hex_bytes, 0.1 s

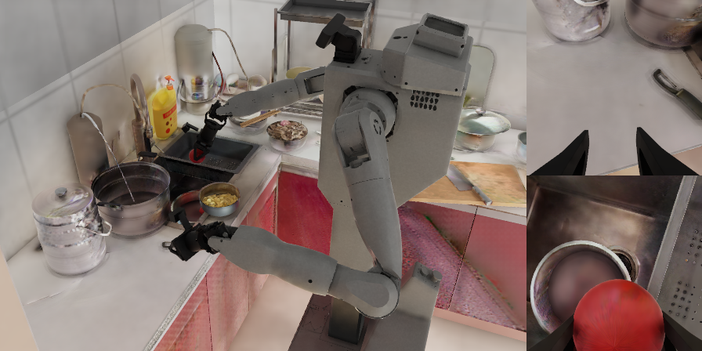R -268 1164 1852, -46 88 -7, 7 12 99, 60. L -256 1061 1186, -65 58 48, 60 1 80, 37. Camera 1434, 0 56 83, 100 0 0

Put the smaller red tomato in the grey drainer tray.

78A8F07FE7AF7F481F5DE80080080080080080093C
